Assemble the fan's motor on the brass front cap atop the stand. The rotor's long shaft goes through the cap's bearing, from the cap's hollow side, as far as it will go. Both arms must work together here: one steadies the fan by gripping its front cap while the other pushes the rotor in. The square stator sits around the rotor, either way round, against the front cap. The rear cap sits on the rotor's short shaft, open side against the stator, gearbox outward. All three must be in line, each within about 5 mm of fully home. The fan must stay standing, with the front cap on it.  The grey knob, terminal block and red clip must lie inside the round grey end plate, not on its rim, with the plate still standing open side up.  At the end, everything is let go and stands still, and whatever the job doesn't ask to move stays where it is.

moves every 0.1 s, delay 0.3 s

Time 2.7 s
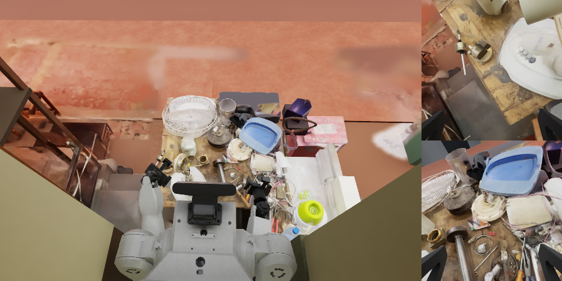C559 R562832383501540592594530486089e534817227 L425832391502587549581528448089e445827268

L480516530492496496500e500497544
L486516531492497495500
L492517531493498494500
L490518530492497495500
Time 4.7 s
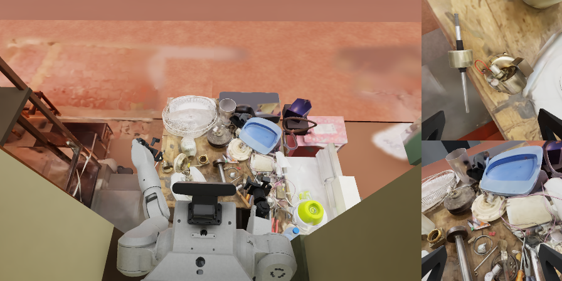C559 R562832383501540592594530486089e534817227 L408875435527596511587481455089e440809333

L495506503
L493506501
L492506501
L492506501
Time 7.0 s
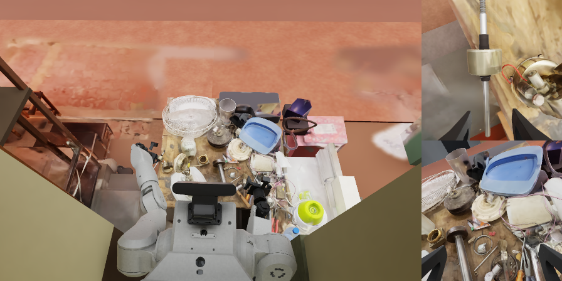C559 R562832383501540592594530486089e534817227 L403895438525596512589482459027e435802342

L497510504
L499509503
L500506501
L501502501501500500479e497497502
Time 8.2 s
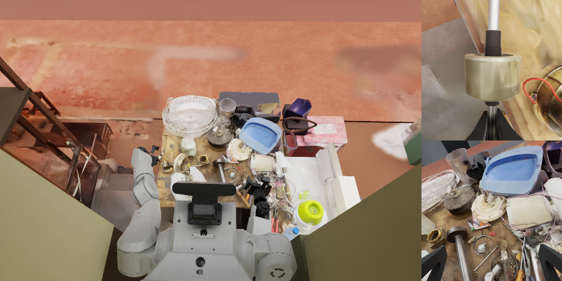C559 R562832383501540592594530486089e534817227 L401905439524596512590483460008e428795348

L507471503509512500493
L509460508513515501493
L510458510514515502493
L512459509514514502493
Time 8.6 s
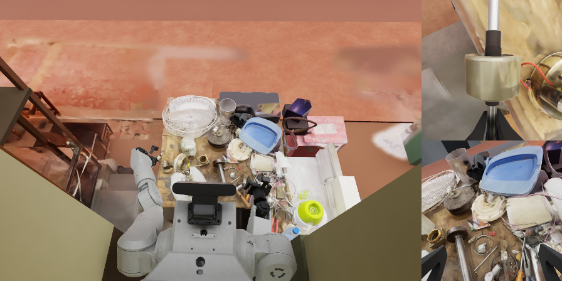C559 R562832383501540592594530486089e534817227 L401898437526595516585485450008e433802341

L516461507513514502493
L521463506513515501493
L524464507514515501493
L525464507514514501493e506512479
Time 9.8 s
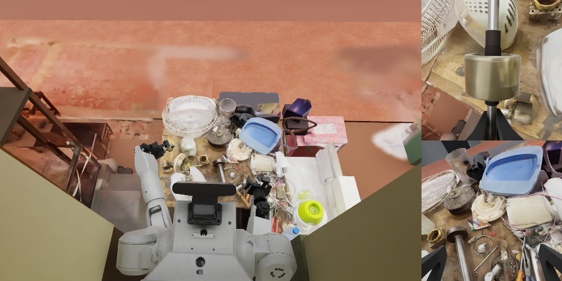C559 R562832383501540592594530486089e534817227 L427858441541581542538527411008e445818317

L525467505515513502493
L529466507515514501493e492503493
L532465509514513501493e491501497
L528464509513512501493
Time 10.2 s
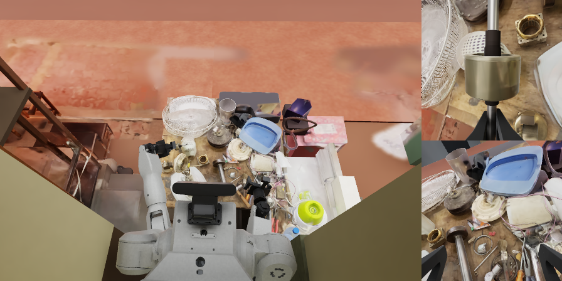C559 R562832383501540592594530486089e534817227 L438848440548575546518543411008e445820313

L512474509509505501493
L503485507505501500493
L499491506
L499492505
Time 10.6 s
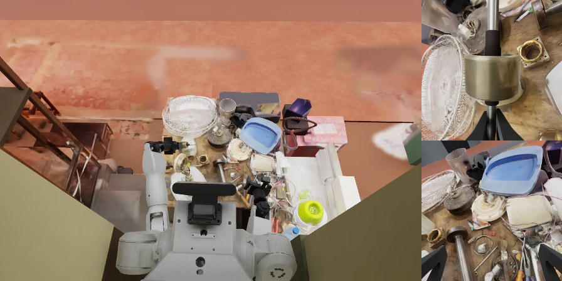C559 R562832383501540592594530486089e534817227 L451839441555569547503555416008e444821311

L500492506
L500492505
L500493505
L500494503
L500496502
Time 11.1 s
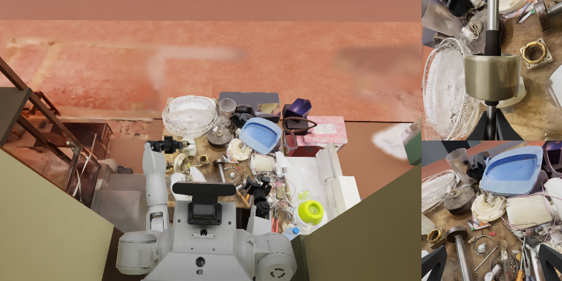C559 R562832383501540592594530486089e534817227 L451838442555569548503555417008e444821312

hold
hold
hold
R499500501e500500501
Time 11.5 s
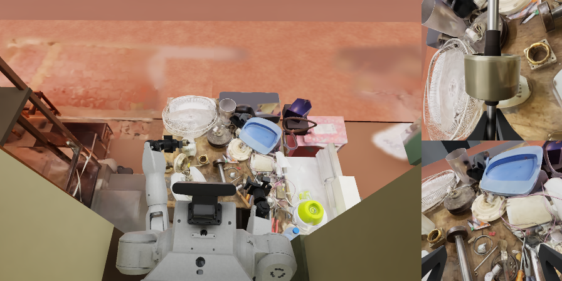C559 R562832383501540592594530486089e534817228 L451837443555568549504556418008e444820312

R497500503500499500500e500501503
R494500506501498500500e500502505
R490500510502496500500e500504509
R487499514502495500500e501505512
R483501517502494500500e501507515
R479500520502492499500e502508518
R478500522502491499500e502508520
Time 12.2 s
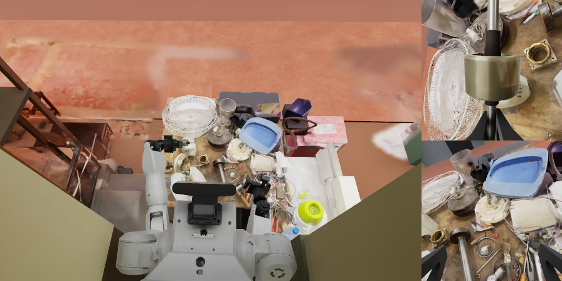C559 R559832385497538592595530491089e535818230 L451837443555568549504557418008e444820312

R476499524503491499500e503509522
R473498525503490499500e503508524
R470498526503489499500e503509526
R469497527504488499500e502508529
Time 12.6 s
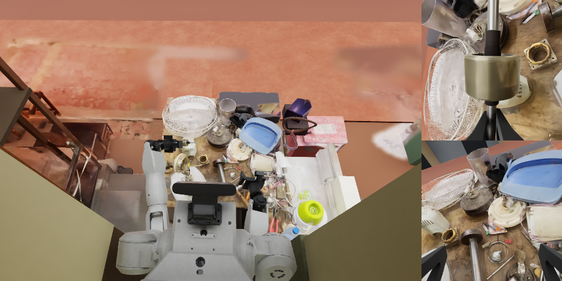C559 R550831394486535593595530503089e535821237 L451837443555568549504557418008e444820312

R467497528504487499500e502508531
R465497528503487498500e503508533
R463495528503486497500e503507534
R463494527504486497500e503506535
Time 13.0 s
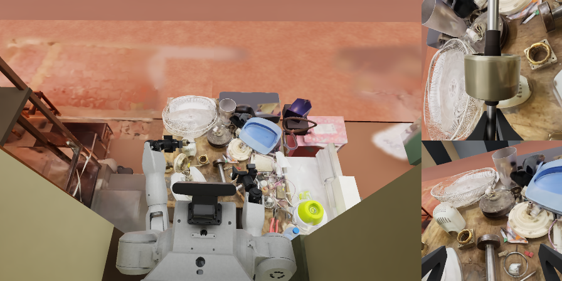C559 R537831403471532590594528521089e536824248 L451837443555568549504557418008e444820312

R464494527504486497500e503505536
R463495525503485497500e504504537
R463494524502484496500e504503539
R464494523503484496500e504501539
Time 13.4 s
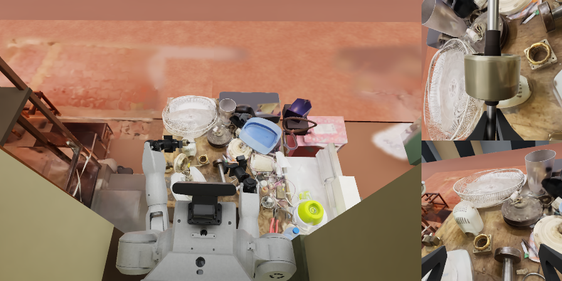C559 R522830413454529584588524540089e537826261 L451837443555568549504557418008e444820312

R466493522503485496500e503500539
R467495520502485495500e503499539
R468495518501485494500e503497539
R470494517501485494500e504496539
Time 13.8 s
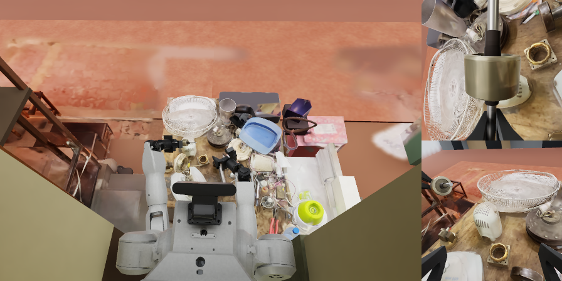C559 R507828422437530572578518560089e538826275 L451837443555568549504557418008e444820312

R473494516501485494500e504495539
R476496515501486493500e504494537
R479497514501486493500e503492536
R481497512500487493500e503492535
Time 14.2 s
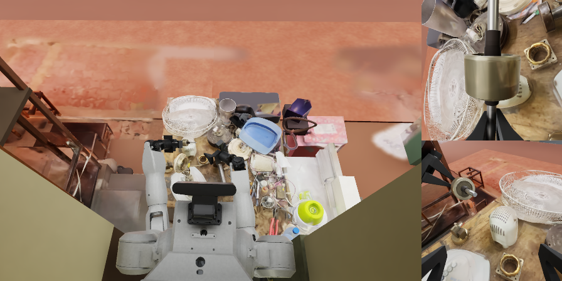C559 R493827427425534557563512576089e540825289 L451837443555568549504557418008e444820312

R483496512500488493500e503491534
R486496510500488493500e504490533
R489497510499489493500e503489531
R492497510499490493500e503489530
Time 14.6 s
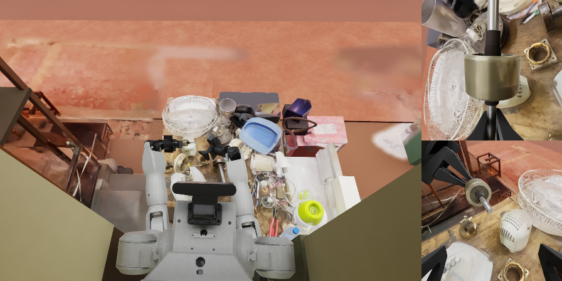C559 R485826431419542541548508587089e541822302 L451837443555568549504557418008e444820312

R493497509499490493500e503489528
R495497507499491493500e503489525
R497497507499492493500e503490523
R499497507499493494500e503490520
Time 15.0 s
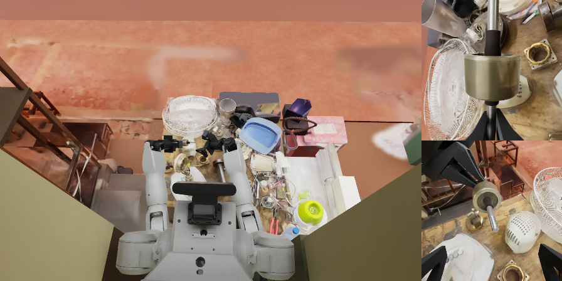C559 R480826433418550527535506594089e542818313 L451837443555568549504557418008e444820312

R500498507499494495500e502491518
R501498506499495495500e502492515
R501499504499496496500e502493512
R500499503500497497500e502495509
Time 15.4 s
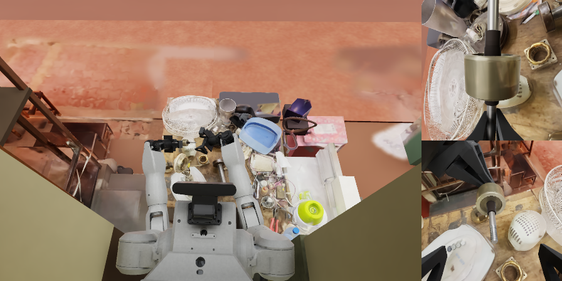C559 R479825435420557517525506597089e543815321 L451837443555568549504557418008e444820312

R501500503500498497500e502496507
R502501502e502498505
R502501502e501499502
hold
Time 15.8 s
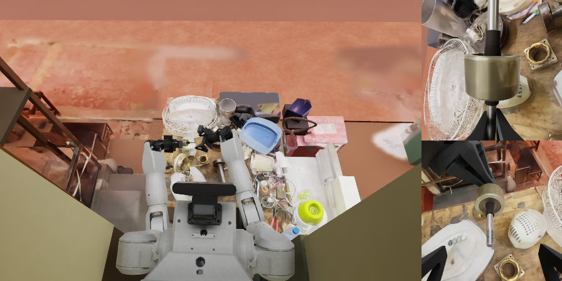C559 R478824436422561513521506598089e543812325 L451837443555568549504557418008e444820312

hold
hold
hold
hold
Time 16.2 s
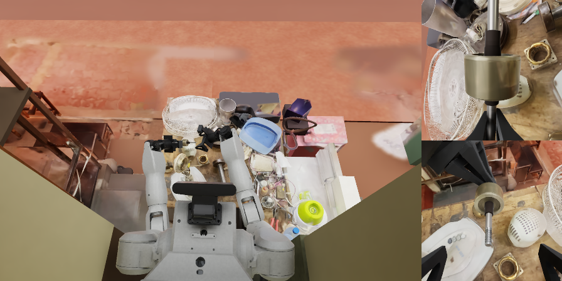C559 R479824436422561513521506598089e543812326 L451837443555568549504557418008e444820312

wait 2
R491504500500500500460
R484508500500500499460
R481509499500500499460
R480505497500499500472e500498503
R486501499500500501488e506499504
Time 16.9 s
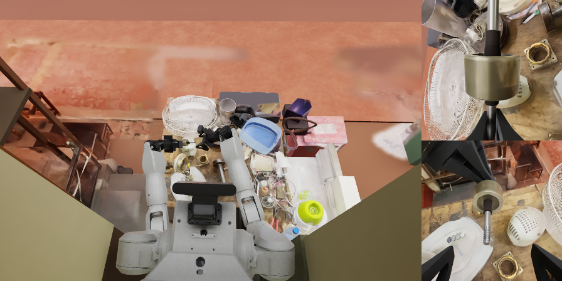C559 R478827437423563513522506597054e543812326 L451837443555568549504557418008e444820312

R493501501
R499503504
R496504502
R492503500e505498504
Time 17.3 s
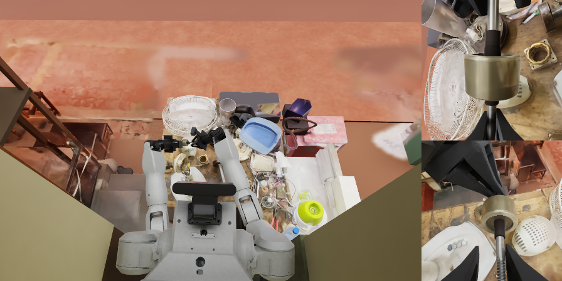C559 R470828436422562512519505598025e542811326 L451837443555568549504557418008e444820312

R494501500e508498505
R495499500
R498500503
R498501503500501500474
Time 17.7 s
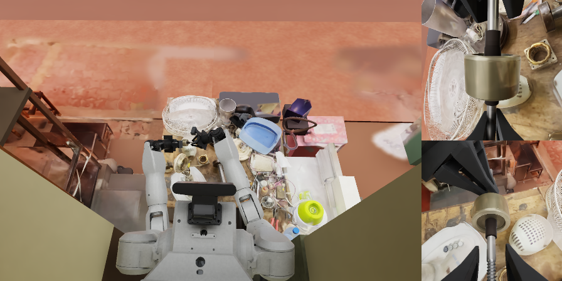C559 R467829436423562512519505598025e543811327 L451837443555568549504557418008e444820312

R498500500499500500474
R498499500499500500488
R499499499499500500493
R498499499500500501493
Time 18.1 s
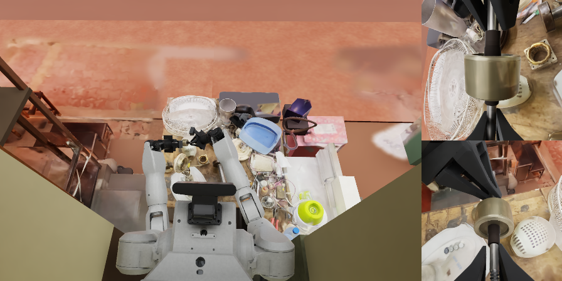C559 R468830437423563513521505598008e544810328 L451837443555568549503557418008e444820312

R498499499500500501493
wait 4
L500500500500500500539
L500500500500500500539
L500502499499500500531
R499497500 L499506497498500501511
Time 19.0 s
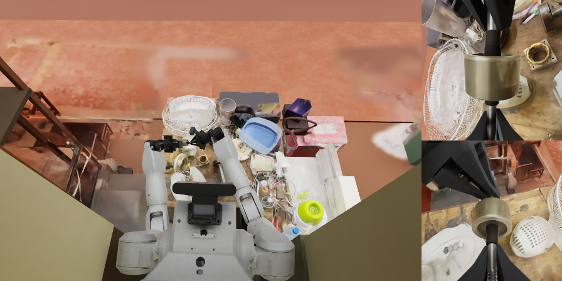C559 R468830437423563513520505598008e544810328 L451836443555567550504557418015e444820312

R498494501 L499507496
R499494501 L500505497
R499495501 L500503499
R499496501 L497494494
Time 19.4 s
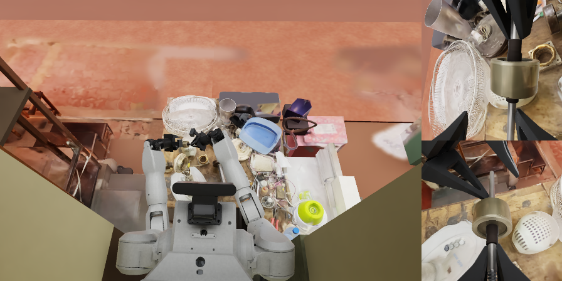C559 R468833437424564512521507598008e544811328 L451834444555566550504558419045e444820313

L494485488
L497476482499497497500
L502472479499495495500
Re509499503 L505476481499495495500e497506483
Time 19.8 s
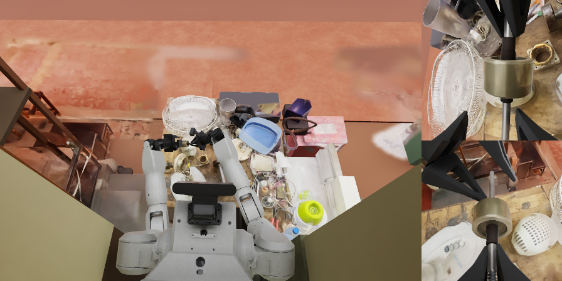C559 R468832437424563512521506598008e544810328 L450832442555567550504558418045e444821311

R506492489500502500493e517506493 L508479480498493494500e497506480
R515486478500504498493 L507479478497491493500
R517486475500505499493 L502481479498491492500
R517495475500509498493 L503478478498490491500e502506479
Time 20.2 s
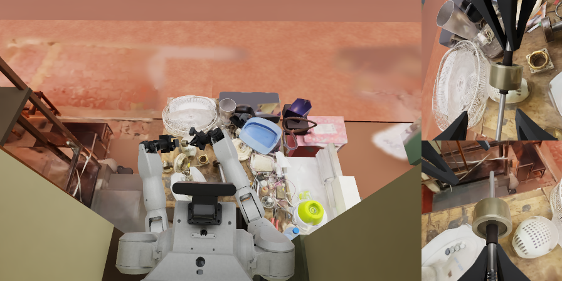C559 R467830435423563513521506598008e546812326 L451822435556564553515555418045e444822306

R517499476501514497493 L507476475497489490500e500506476
R511498479501512499493 L505482478498492493500
R512497475501512499493 L500482479498491492500
R518495474501515498493 L499479476497489490500e500504478
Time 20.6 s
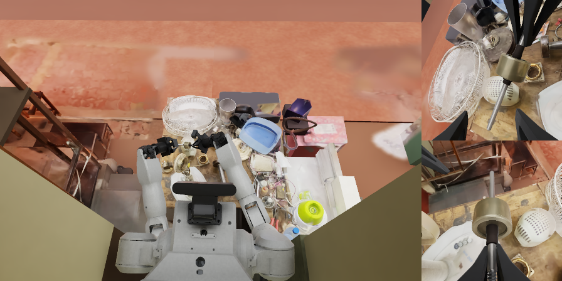C559 R474823427427564524534503594008e550817317 L452813426555560558533548419045e446824299

R515495477502512499493 L504480479498491492500e493504479
R514498474501509500493 L503486478498493494500
R519498473501510499493e490511457 L495486479497491493500
R523495470502511499493e487510451 L496481477498490492500e499502480
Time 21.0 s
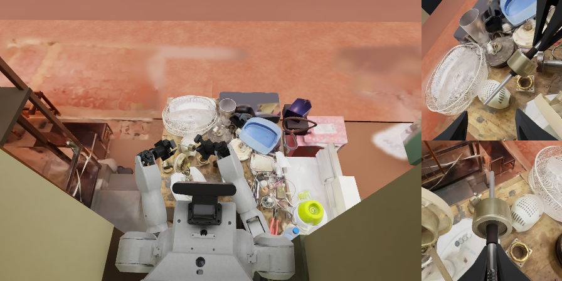C559 R480819418433564538549501587008e550823302 L452804417555555563549541423045e447826292

R520496468501509501493 L500481476498491491500e496502478
R518498466501506502493 L499484475497492492500
R521500466501506501493 L492485476497490493500
R515502479501504500493e494502468 L497490485499494495500
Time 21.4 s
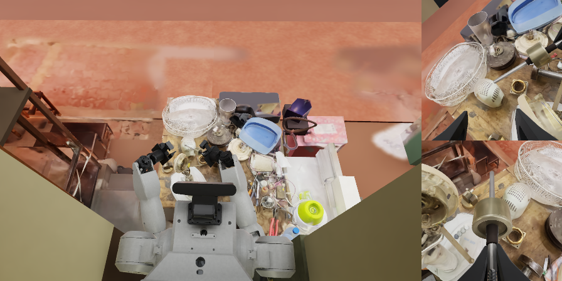C559 R489816409440563549562498579008e548826287 L451797409552551568562532429045e447827285

R515504478e494501469 L500490484499495494500e499501485
R515502474502500501493 L497488481497492493500e500501483
R517498466503499503493 L493485475497490493500
R510504475 L495490484499494496500
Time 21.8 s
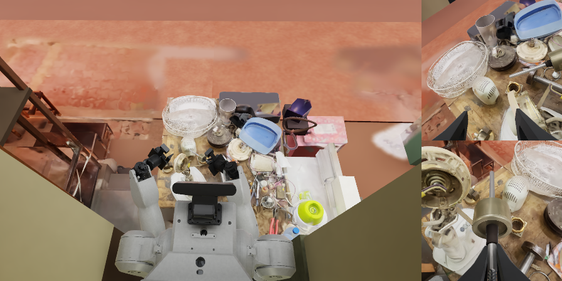C559 R495816400442562553566497576008e547827273 L447792403548550572572524435045e448827279

R503508476500498500493 L500497494
R499506476501496501493e497497473 L503502499
R498503473502496502493e495496471 L501502500
R496505476501497502493
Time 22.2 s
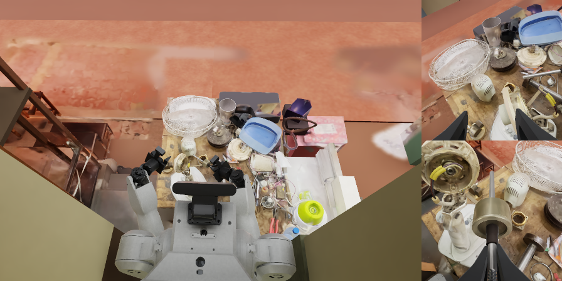C559 R500816390439558554565497576008e547827261 L445787397544548576579520442045e449828275

R498506483500498501493
R494503488500497501493
R493502491501497501493
R492502492501497501493
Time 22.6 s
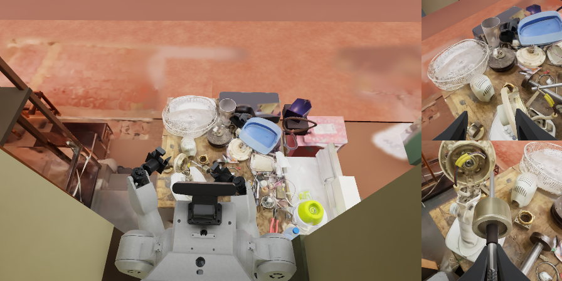C559 R499816381435556552561498579008e546826254 L445788397544548576579519442045e449828275

R492503492
R492503493500497500493
R491502493501497501493
R493502494
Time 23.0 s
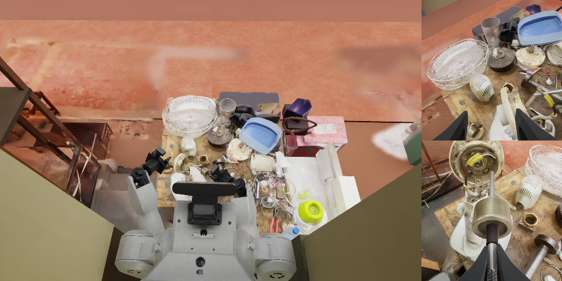C559 R498817379433554551559497581008e546826251 L445788397544549575579519442045e449828275

R496503495
R497503496
R497501498
R497501498
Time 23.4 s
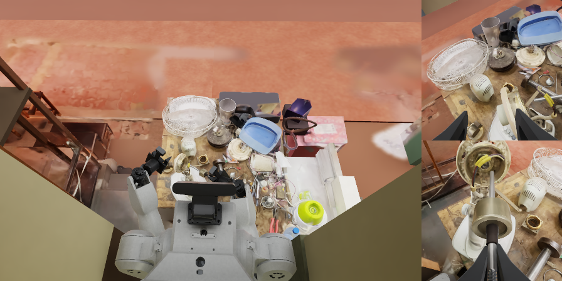C559 R496817378432553550557497582008e546825250 L445788397544549575579519442045e449828275

R497501498
R498501498
hold
hold
L501503499500500499500e501500497
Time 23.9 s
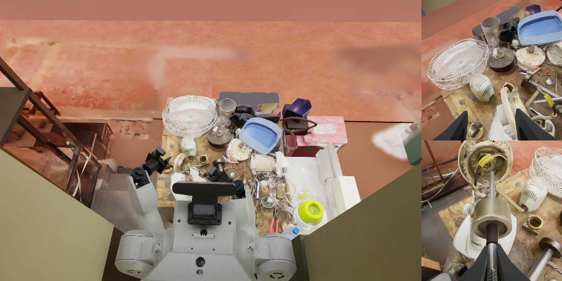C559 R495817378431553550557497582008e546825250 L445788397544549575579519442045e449828274

L502511498499499495500e504500490
L503523497497498491500e507499480
L503535494495496488500e510498471
L503543491494494486500e512497465
L502546488492492486500e513495462
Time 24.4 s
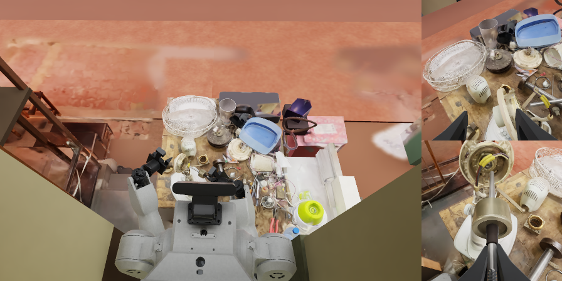C559 R495817377431553549557497582008e546825250 L447791396547546575580513441045e451827270

L501547485491492486500e513494463
L500542485492492487500e511494467
L500535487494493490500e509494473
L499524490496496494500e506496483
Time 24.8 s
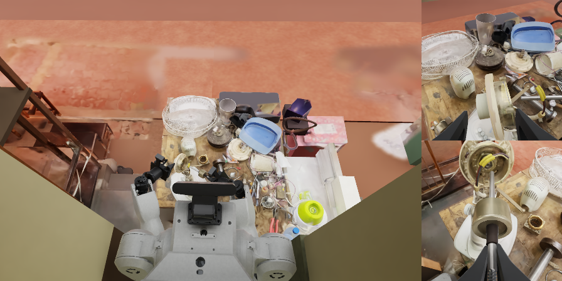C559 R495817377431553549557497582008e546825250 L447807393549544575586491449045e454826258

L499510495498499498500e502498493
hold
L499497502
L500497502
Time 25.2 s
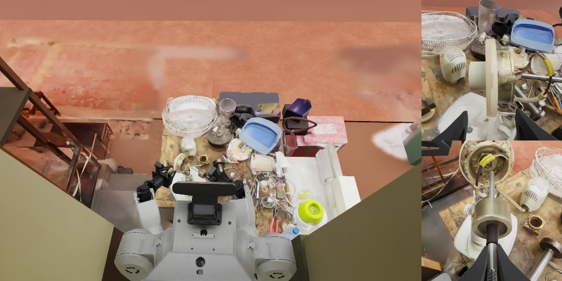C559 R495817377431553549557497582008e546825250 L447819388549545575587479456045e457824250

L500497502
L499498501
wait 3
R496501502 L503501505
R492502504 L505503509
R491502504 L505503510
R493502505 L504504508e486502500
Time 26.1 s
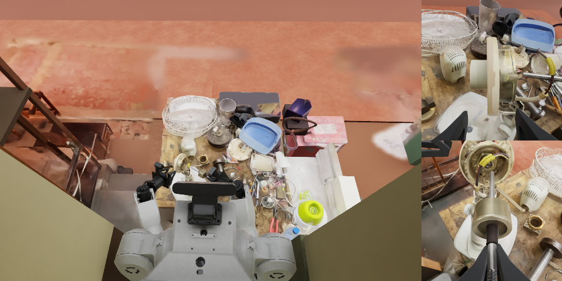C559 R495817377431553550557497582008e546825250 L447818389548544575587479456046e457824251

R495502505 L503504507e482501497
R497502504 L503504503
R496502504 L498505503
R495501505 L501505504
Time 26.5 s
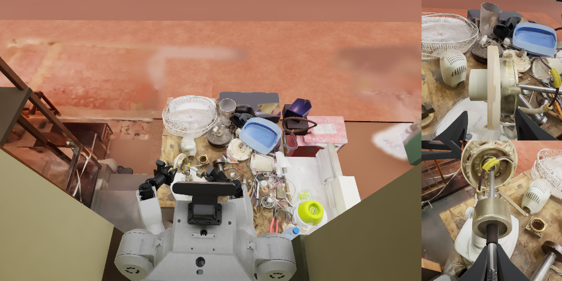C559 R492818378431553549557497582008e545825251 L451818393549542576587478456046e456825252

R494502505 L502505505e488501499
R496501504e501501506 L501503504500499500460e488501499
R499501503e503501504 L500502500500501500460
L497503499499500501469
